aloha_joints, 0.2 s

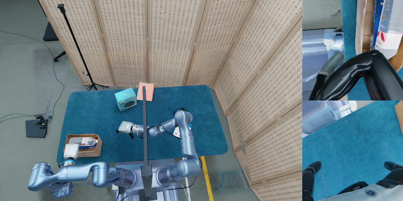R joints 96 -74 19 -106 -9 29 -54, 307 140 181, -14 7 -99, 42 91 0, 105, tips 10 68 137, 5 159 139, -8 82 87, -26 81 81, -40 82 67. L joints 5 -34 12 -124 91 86 29, 183 457 207, 9 -13 -99, 100 2 9, 30, tips 15 100 108, 33 123 133, 33 87 88, 41 86 64, 54 83 52. Camera -186 -7 1378, 55 -4 -84, -5 -100 1
[0.090, -0.596, 0.205, -2.161, 1.588, 1.495, 0.510, 0.29, 0.015, 0.100, 0.108, 0.033, 0.123, 0.133, 0.033, 0.087, 0.088, 0.041, 0.086, 0.064, 0.054, 0.083, 0.052, 1.668, -1.295, 0.323, -1.851, -0.159, 0.507, -0.950, 1.00, 0.010, 0.068, 0.137, 0.005, 0.159, 0.139, -0.008, 0.082, 0.087, -0.026, 0.081, 0.081, -0.040, 0.082, 0.067]

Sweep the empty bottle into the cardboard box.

[0.112, -0.571, 0.220, -2.169, 1.619, 1.510, 0.501, 0.35, 0.014, 0.100, 0.108, 0.033, 0.123, 0.133, 0.033, 0.087, 0.088, 0.041, 0.086, 0.064, 0.054, 0.083, 0.052, 1.668, -1.295, 0.323, -1.851, -0.159, 0.507, -0.950, 1.00, 0.010, 0.068, 0.137, 0.005, 0.159, 0.139, -0.008, 0.082, 0.087, -0.026, 0.081, 0.081, -0.040, 0.082, 0.067]
